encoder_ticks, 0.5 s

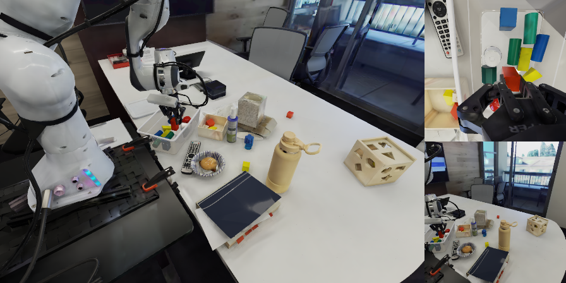R joints 17 39 9 -133 -37 169 24, 397 252 88, -2 -3 -100, -58 82 -1, 29. Camera 81 -543 684, 43 62 -66, 82 -57 0
2243,2497,2150,539,1626,3966,2321,29

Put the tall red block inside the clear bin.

2269,2558,2122,581,1611,4010,2332,0
